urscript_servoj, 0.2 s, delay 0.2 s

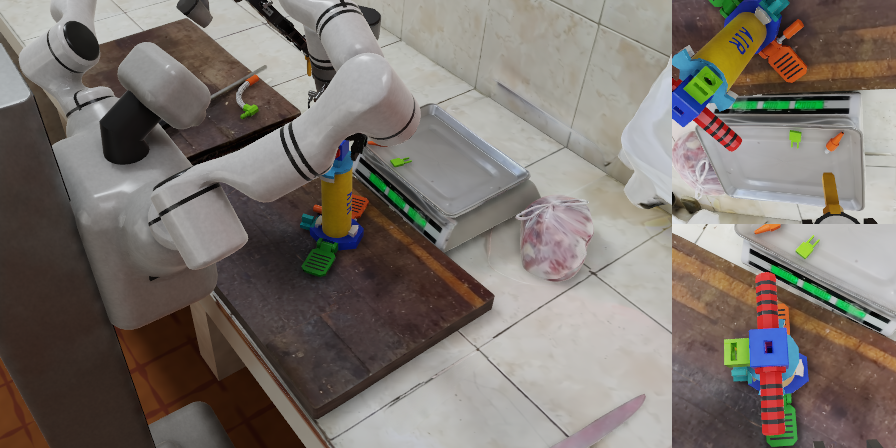R joints 93 49 -122 -95 -68 -96 225, 315 -97 327, 22 13 -97, 50 -87 0, 31. L joints -53 -40 90 108 81 80 -50, 403 163 369, 56 -35 -75, 22 94 -27, 39. Camera -221 -833 1010, 42 60 -68, 82 -58 0
servoj([1.6229, 0.8490, -2.1284, -1.6532, -1.1841, -1.6697, 3.9322]) # right
rq_move(126) # right
servoj([-0.9197, -0.6949, 1.5668, 1.8810, 1.4067, 1.4018, -0.8767]) # left
rq_move(93) # left

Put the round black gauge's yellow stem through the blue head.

rq_move(124) # right
servoj([-1.0426, -0.7841, 1.6062, 1.8821, 1.3892, 1.4045, -0.6868]) # left
rq_move(146) # left
